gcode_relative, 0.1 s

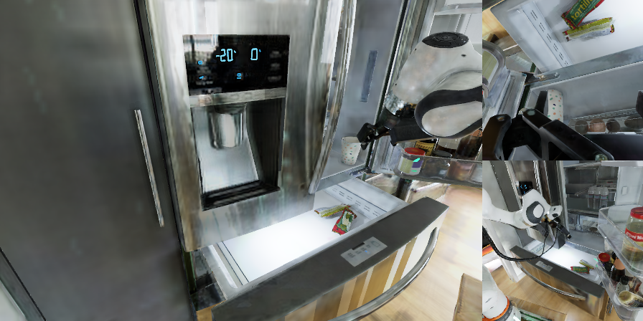R 458 -232 463, 31 -41 -86, 68 72 -11, 88. Camera 268 547 747, 65 -63 -43, -70 -71 -2

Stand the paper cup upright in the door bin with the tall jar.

G91 G1 X7.5 Y-12.0 Z-3.2 A-1.0 B-1.3 C-1.3 S87.6
